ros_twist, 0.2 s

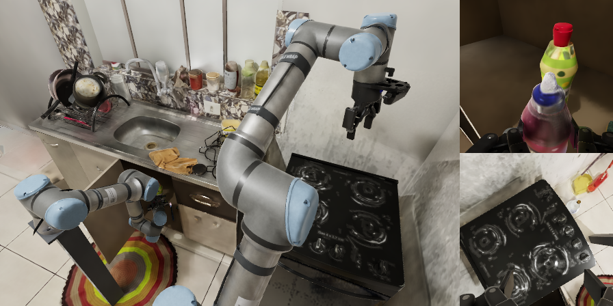R 632 -572 1143, -6 -17 -98, -95 31 0, 87. L 541 459 160, 48 72 -50, 83 -55 -1, 53. Camera -116 -616 1628, 62 43 -66, 57 -82 0

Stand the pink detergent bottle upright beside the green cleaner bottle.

right_twist: {linear: {x: 0.000, y: 0.000, z: 0.000}, angular: {x: 0.00, y: 0.00, z: 0.00}}
right_gripper: {position: 0.088}
left_twist: {linear: {x: 0.000, y: 0.000, z: -0.010}, angular: {x: 0.00, y: 0.00, z: 0.00}}
left_gripper: {position: 0.012}
